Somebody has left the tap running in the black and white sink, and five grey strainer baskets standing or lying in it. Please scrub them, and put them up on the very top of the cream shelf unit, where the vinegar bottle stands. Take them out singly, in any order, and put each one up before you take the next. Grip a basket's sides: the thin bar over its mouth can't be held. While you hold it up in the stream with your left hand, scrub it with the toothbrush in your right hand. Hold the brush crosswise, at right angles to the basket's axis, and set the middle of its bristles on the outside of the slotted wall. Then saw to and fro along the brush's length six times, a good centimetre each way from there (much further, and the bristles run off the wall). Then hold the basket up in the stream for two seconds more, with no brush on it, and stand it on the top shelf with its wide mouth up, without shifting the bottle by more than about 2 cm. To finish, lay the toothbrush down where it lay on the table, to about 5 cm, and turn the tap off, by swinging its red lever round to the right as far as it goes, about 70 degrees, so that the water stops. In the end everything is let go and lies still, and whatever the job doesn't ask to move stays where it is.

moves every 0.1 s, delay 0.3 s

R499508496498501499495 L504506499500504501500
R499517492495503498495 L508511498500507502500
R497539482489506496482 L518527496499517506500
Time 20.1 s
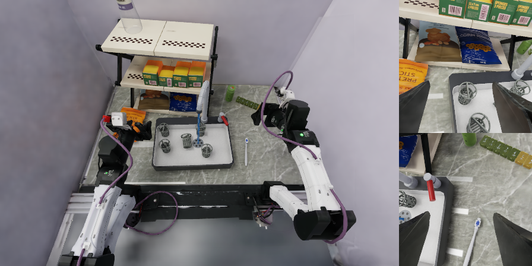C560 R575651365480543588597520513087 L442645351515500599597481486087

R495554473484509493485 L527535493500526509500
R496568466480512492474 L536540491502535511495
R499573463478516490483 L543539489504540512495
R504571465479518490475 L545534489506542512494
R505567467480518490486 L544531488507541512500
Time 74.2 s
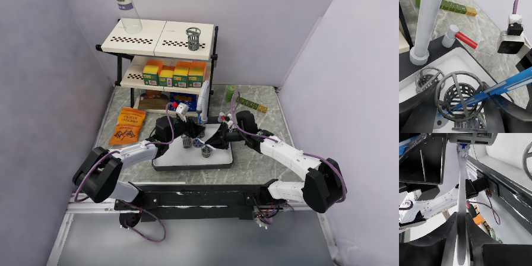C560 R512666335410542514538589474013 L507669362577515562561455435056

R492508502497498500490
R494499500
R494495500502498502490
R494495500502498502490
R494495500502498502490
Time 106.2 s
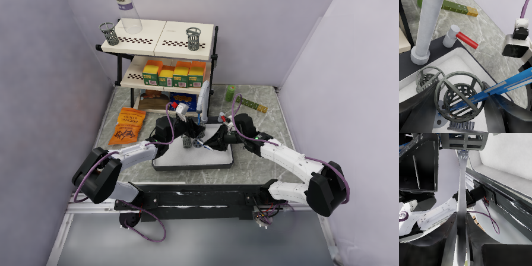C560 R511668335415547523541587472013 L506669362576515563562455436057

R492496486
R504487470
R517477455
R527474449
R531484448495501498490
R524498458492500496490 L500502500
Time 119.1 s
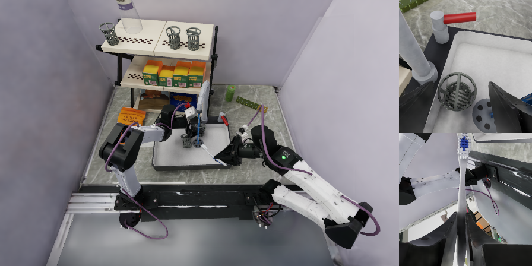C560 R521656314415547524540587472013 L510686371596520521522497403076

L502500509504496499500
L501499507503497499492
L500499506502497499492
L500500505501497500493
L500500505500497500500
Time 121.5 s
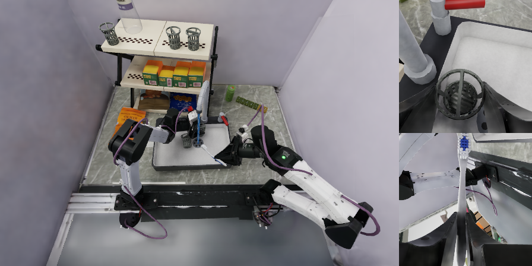C560 R521656314415547524540587472013 L512692373595520525527495404057

L486472483475471489490
L485473484475471489490
L485473486478474490490
L485473487481476492490
R497503505501500501490 L487482491485482494490
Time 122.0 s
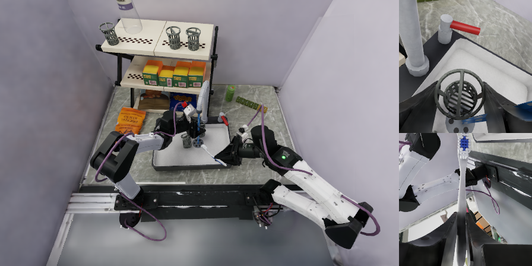C560 R521656314415547524540587472013 L510678366587518545548472417057

R495506511 L488490493488486497490
R488514523502500502490 L490500496491491499490
R482523533 L493502497494494500490
R479528537501500501490 L495499497498497500490
R479526535 L496496497
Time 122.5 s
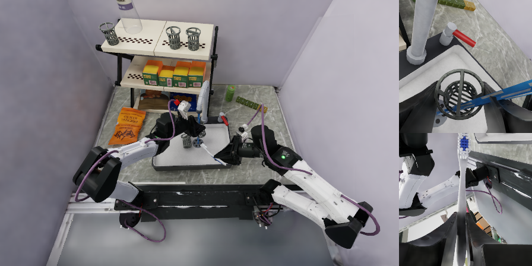C560 R520655316414545524539588473013 L508669362577520560561454436057

R481517529504499503490 L497494497
R483510525505499504490 L497494497
R486508520504499504490 L497495497
R489508517503499503490 L498497497
R493504512503499503490 L499500498
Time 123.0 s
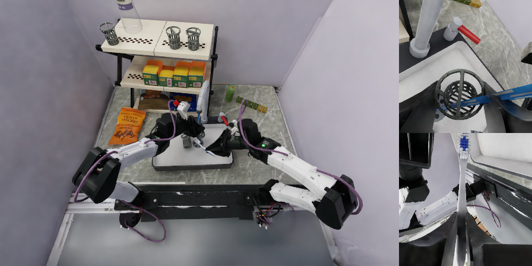C560 R512665328415548524541587471013 L507670362575523562564451440057

R495501509503499502490
R498499505502499502490
R499499503
R499499502
R500499502
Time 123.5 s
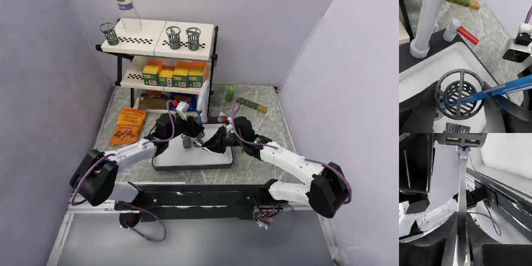C560 R509668333415546525539588473013 L506669361575522562564452440057

R500499502
hold
hold
hold
hold
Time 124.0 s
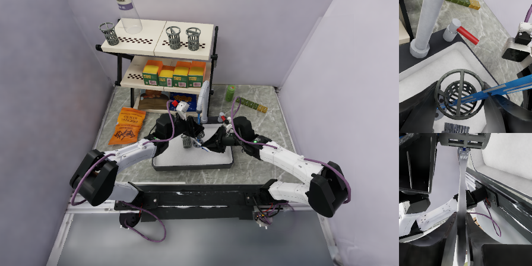C560 R508668334414545525539588473013 L506669361575522562564452440057

hold
hold
hold
R502500502
R503500503500502499490
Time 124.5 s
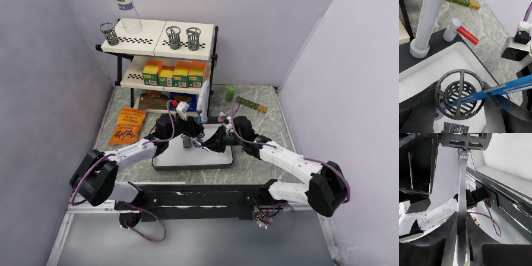C560 R509668334414545524538589474013 L506669361575522562564452440057

R505499505
R506499505500503498490
R506499505500503498490
R505500503500502498490
R504500501499502498490
R504500501
R503500501499502498490
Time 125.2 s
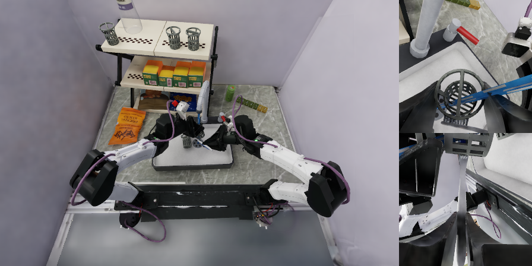C560 R510668336414544526538589474013 L506669361575522562564452440057

R503500501
R503500501
R503501501
R503501501
R503501500
R502501501
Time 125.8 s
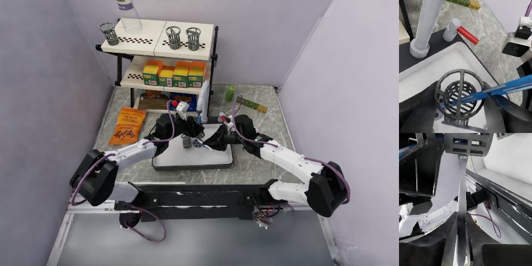C560 R510668336415545526539588473013 L506669361575522562564452440057

R501501501
R501501502
R501501502
R501501502
R500501502
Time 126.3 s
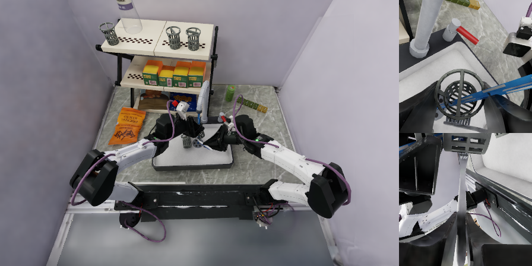C560 R510667335415546526539588473013 L506669361575522562564452440057

R500501502
R500501502
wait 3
R496503507499501499490
R492506512498501498490
R492505512498501498490
R495505509
R502500498500500500490
R506496491502500502490
R510494485503500503490
R513493480504499503490
R510497483502498503490
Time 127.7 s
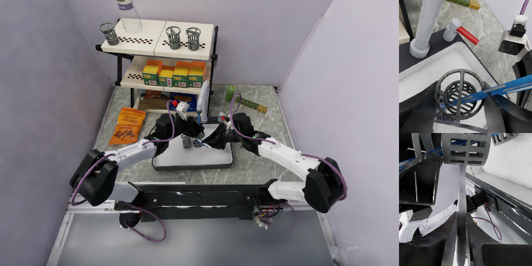C560 R509669338416548527540587471013 L506669361575522562564452440057

R505502488
R497510497496497499490
R492514502494497498490
R488516508493497497490
R485511511494497498490
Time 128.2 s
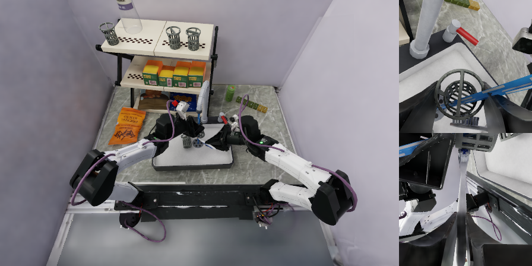C560 R513664335415543531537590476013 L506668361575522562564452440057

R488503507497496500490
R492499501498496501490
R498495491500496503490
R503492485502496504490
R507490479503496505490
